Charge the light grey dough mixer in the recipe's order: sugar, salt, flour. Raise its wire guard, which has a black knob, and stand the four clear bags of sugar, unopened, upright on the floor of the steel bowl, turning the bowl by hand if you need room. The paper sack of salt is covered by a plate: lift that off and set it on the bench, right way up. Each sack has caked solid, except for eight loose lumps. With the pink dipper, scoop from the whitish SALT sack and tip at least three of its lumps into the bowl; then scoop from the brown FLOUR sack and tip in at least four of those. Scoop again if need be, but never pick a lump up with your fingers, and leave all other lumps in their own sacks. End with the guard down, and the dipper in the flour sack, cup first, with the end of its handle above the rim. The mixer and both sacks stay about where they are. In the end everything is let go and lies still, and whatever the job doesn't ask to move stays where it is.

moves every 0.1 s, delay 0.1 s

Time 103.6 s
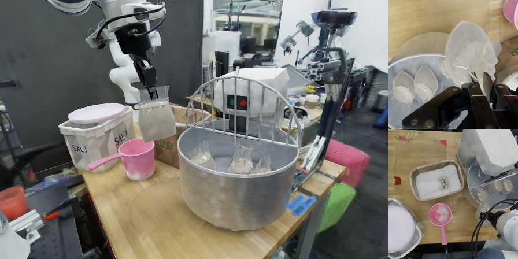C524 R471534377516598512459496591014e359450308

R545487479495532500490
R546487479495532500490
R546486480496532500490
R546486480496531500490
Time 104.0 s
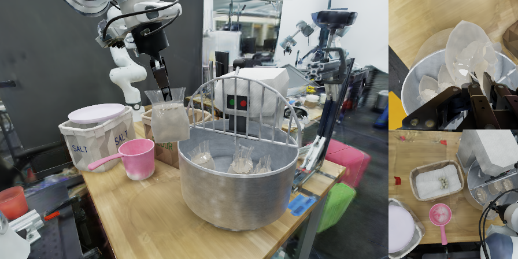C524 R482535373517598506487496599014e366449314

R546486479496531500490
R546486478496532500490
R546486478495532500490
R545486478495532500490
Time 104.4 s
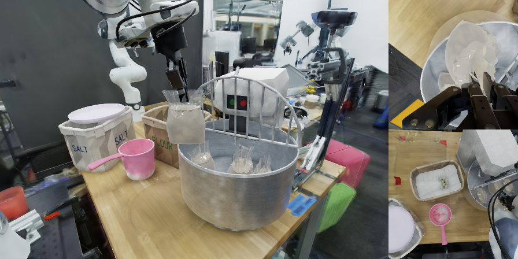C524 R494535370518598502515495599014e375448318

R545486478495532501490
R544486477495532501490
R545487476495532501490
R538495477495528500490
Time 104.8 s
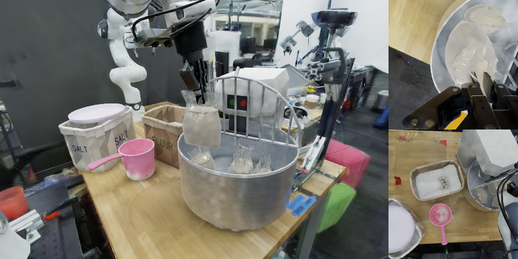C524 R505536366516599497542496591014e386448321

R532503478495525500490
R519510481495518500490
R509514483495512500490
R504515485496507499490
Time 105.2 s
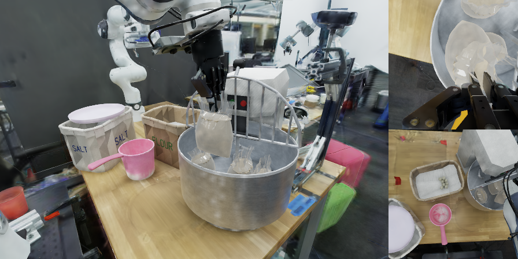C524 R512541363513599493559498581014e395449323

R502516485496505498490
R500520484496505497490
R499523483495504497490
R500526482495504497490
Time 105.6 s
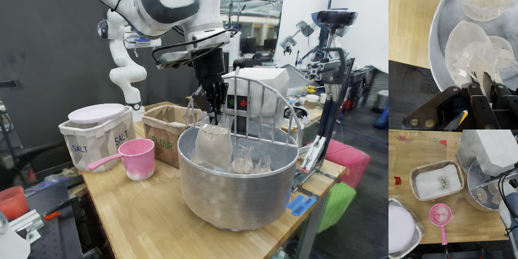C524 R512551363512599493561498579014e398450323

R501527483496504497490
R502527483496504497490
R503527484496504497490
R504530484496503497490
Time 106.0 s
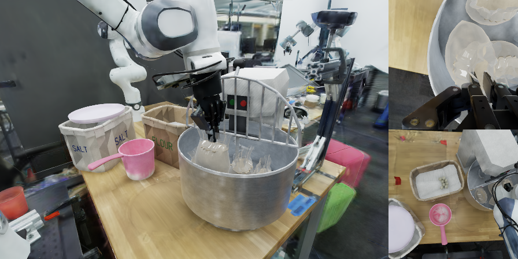C524 R511563362512599493561498579014e402451324

R504530485496503498490
R505520486496503498490
R506517486496503498490
R507513486496503497490
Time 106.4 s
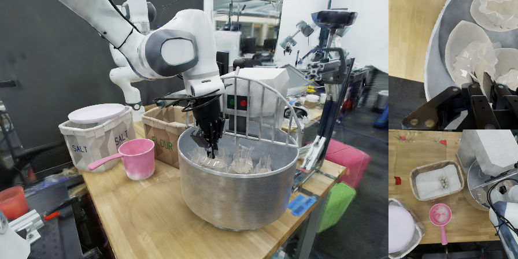C524 R510575362512599493561499579014e407453325

R507511486496503497490
R506509486496503497490
R506502486496503497490
R506499486496503497490
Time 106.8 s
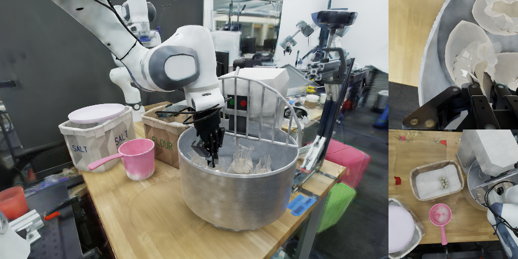C524 R510582362512599493561498579014e411454325

R506497486496503497490
R506497486496503497490
R506498486496503497490
R506496487496503497490
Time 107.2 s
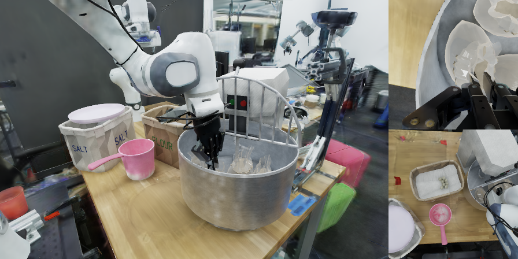C524 R510584362512599493561498579014e412455325

R506497487496503498490
R506500487496503498490
R505500487496503498490
R505500487496502498490
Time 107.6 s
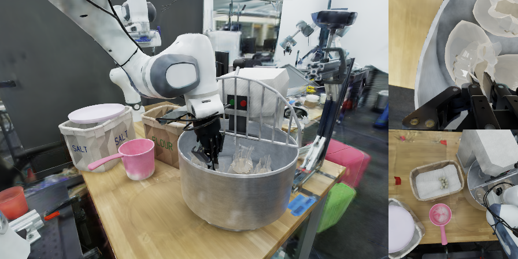C524 R510585362512599493562498578014e413455325

R506500487496502498490
R506500486496502498490
R506500486496502498490
R506500486496502498490
R505500487497502499490
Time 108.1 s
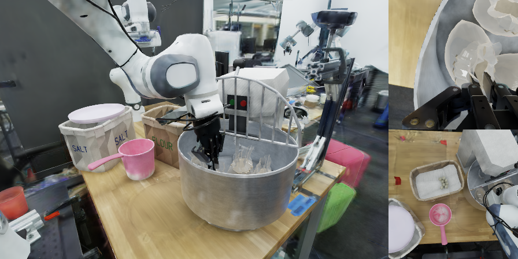C524 R511585362513599492562498578014e413455325

R503500489498502500490
R502500490
R501500492
R500500493
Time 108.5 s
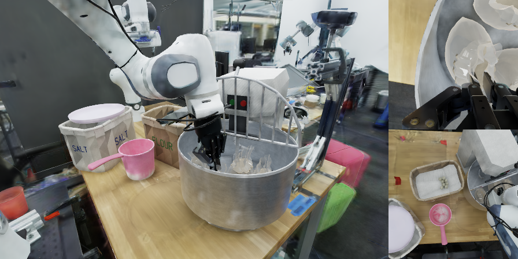C524 R512585360514599491563498577014e413455325

R499500494
R499500494
R499500494
R499500494
R499500494
R499500494
R499500494
R499500494
R499500494
R501500495
R502500497
R502500497498500501521
R502500497498500501521
R502500497498500501521
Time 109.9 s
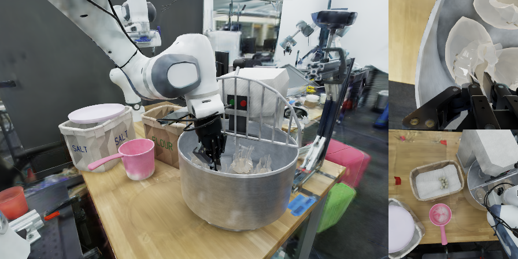C524 R512585359515598490563498577018e413455325

R500500501499500501512
R499498505
R499497506
R498497505
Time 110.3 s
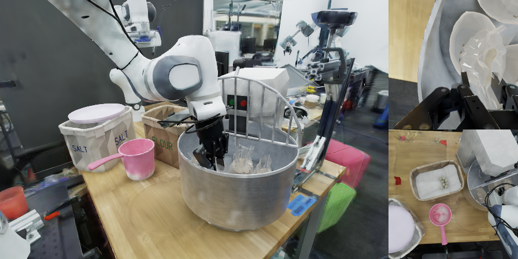C524 R513585358515598489563499577035e414455325

R498498504
R498499502
R498500501
hold
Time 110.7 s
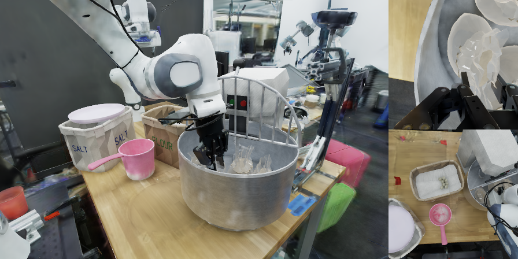C524 R512585359514598489563500578035e414455326

hold
R497487502
R496475503
R494462504
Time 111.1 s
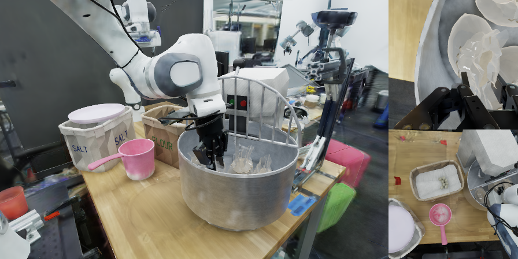C524 R512584359514598488563500578035e413455325

R491454505
R478453510503494501500
R466456516504487502500
R457464519505482503500
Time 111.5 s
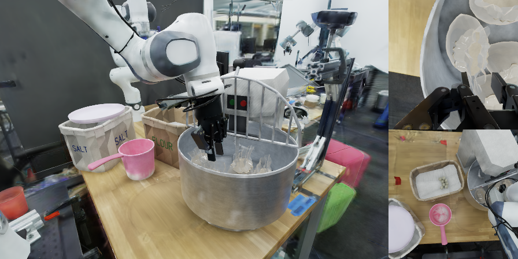C524 R511573362514598489563500578035e407453325

R450472519505480504500
R452480515505481503500
R453482514505481503500
R453483514506480503500
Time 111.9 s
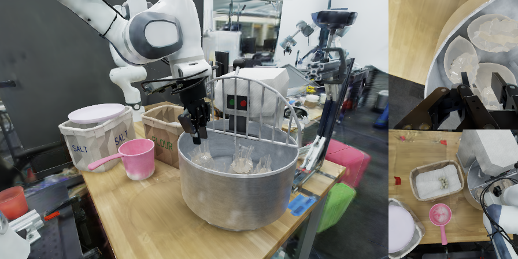C524 R500565370512599495549499587035e396450324

R456483512506481503500
R455482513506480502500
R454481514506480502500
R457483513505481502500
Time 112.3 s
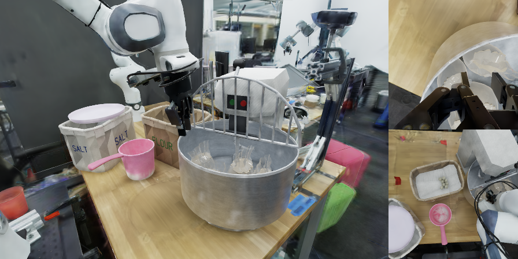C524 R489560376508600502532496595035e387448323

R457483513506481502500
R456483514506480502500
R460485513506482502500
R459485514506481502500
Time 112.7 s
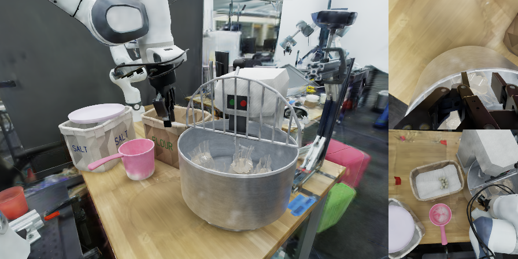C524 R477555383504600507515493599035e379448320

R459486516507480502500
R462488515507482502500
R462490517507481502500
R461492519507480503500
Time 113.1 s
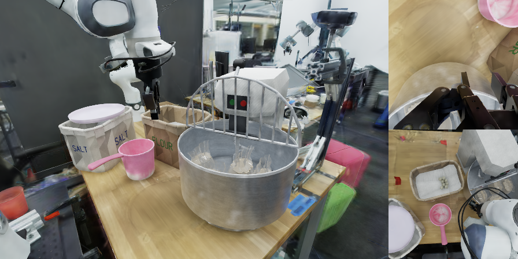C524 R466551390499599511497489599035e373448318

R465494518507482503500
R465496521507482503500
R466498523508481503500
R469500522507482502500
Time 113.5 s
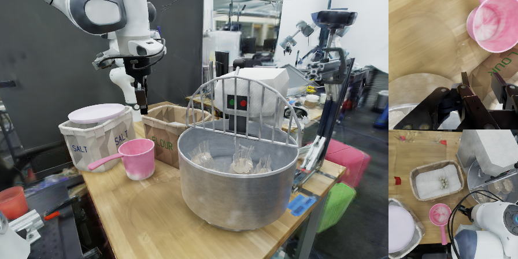C524 R455550397494599515480484597035e371448316

R469501525507482502500
R470503527507481503500
R472505527507482503500
R474507530507481504500
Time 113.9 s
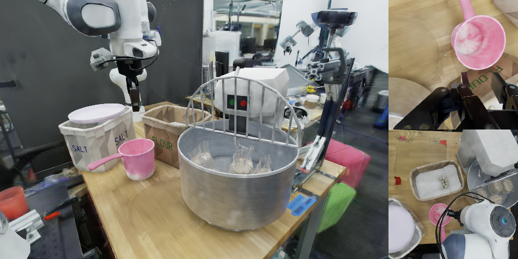C524 R446550406488598517463479591035e371448315

R476508534507481504500
R480507534507482503500
R480508538507482503500
R481509541508481504500
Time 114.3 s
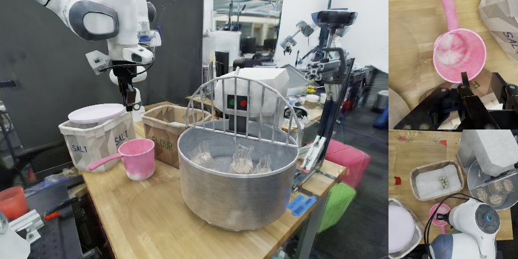C524 R436552414481596519448474582035e374448317

R483509539507482503500
R484510541508482503500
R483510543508482503500
R485509541508483503500
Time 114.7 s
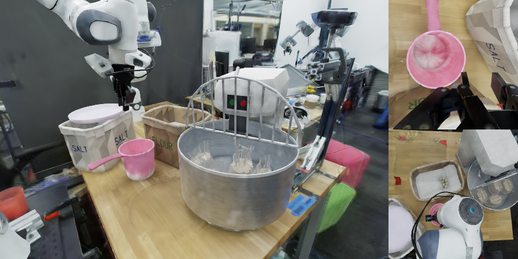C524 R429554425474595519436469570035e379448322

R484510543508482503500
R485510542508482503500
R486510541507484503500
R492507531506488503500
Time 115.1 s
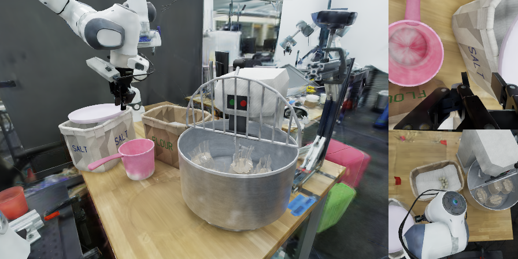C524 R421557435468593517425464556035e385449329

R495506527506490503500
R496504524506491502500
R496503522506492502500
R495503520505492502500
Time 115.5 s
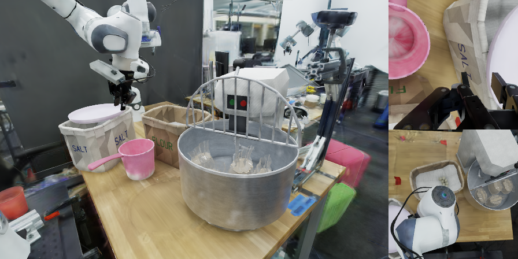C524 R418559442464592517421461547035e389450334

R496502517505493502500
R498502515504494502500
R499502513504495502500
R499501512504495502500
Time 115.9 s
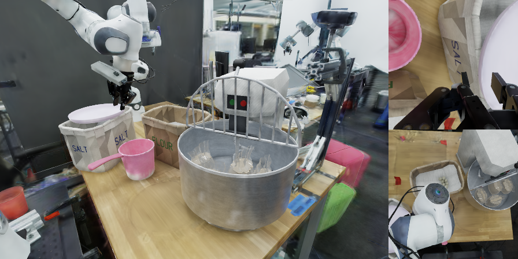C524 R416560446462591516419459541035e391451337

R498501512504495502500
R499501510504496502500
R501500508503497501500
R502500506503498501500
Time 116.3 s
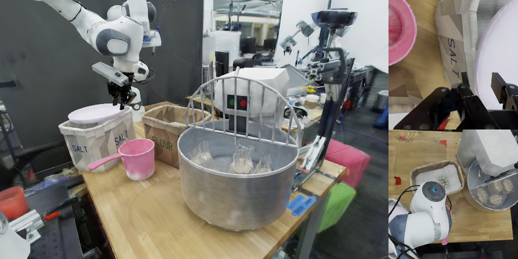C524 R414560448461591515417458538035e393452339

R503499504503499501500
R504499503
R504499503
R504500502
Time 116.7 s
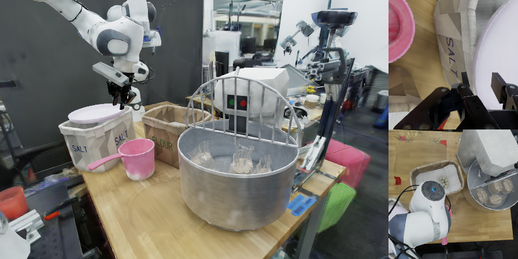C524 R414560449460590516417457537035e393452339

R504500501
R504501501
R503501501
R502501501
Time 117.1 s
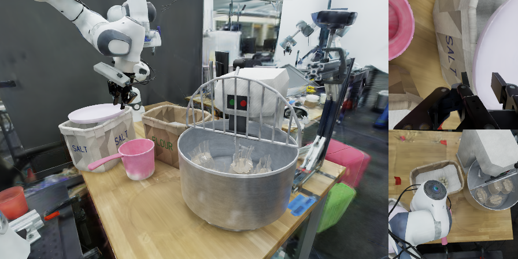C524 R415560449460590517417456535035e393452339

hold
hold
hold
hold
hold
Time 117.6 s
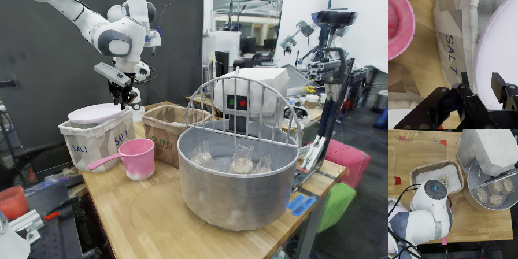C524 R415560450460590517417456536035e393452340

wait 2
R494510501
R490518503
R487524504
R489521502
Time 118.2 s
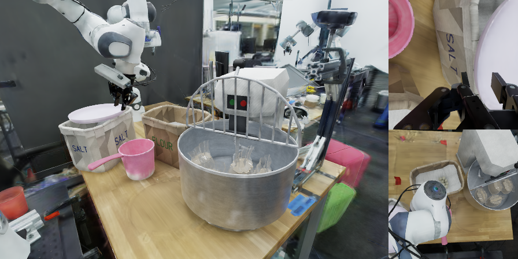C524 R414562451460590518418456536035e394453340

R489518501
R490515500
R490513500
R490512500
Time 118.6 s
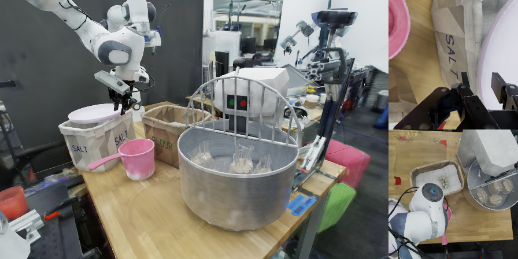C524 R412568452459590518418456536035e396454343

R491511499
R491511499
R492511499
R491510499
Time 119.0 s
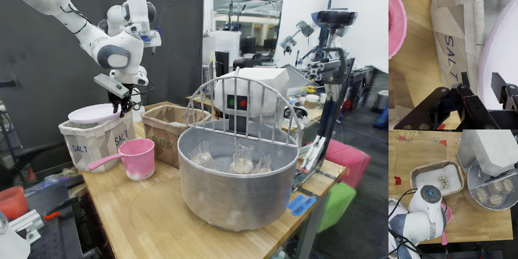C524 R411571453460590518418456536035e396454344

R493508499
R494505498
R495503497
R495502497
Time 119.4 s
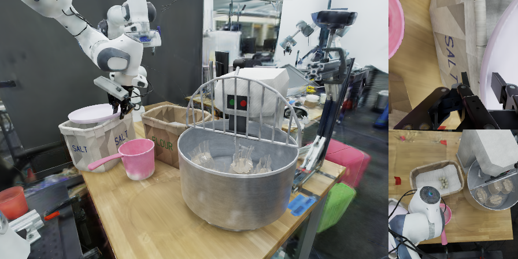C524 R410573453459590518418456536035e397455345

R495501497500499499465
R495501497500499499465
R496501497500499499469
R498500497500500499479
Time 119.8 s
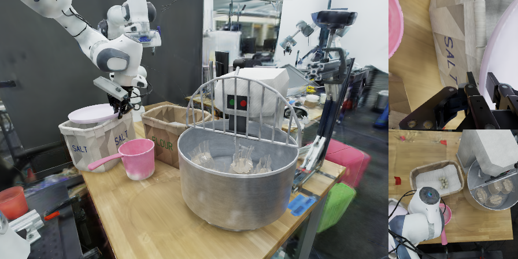C524 R409573453459590518418456535016e396455345

R501502495499500499488
R501502495499500499489
R501502495499500499489
R501502495
R501502495
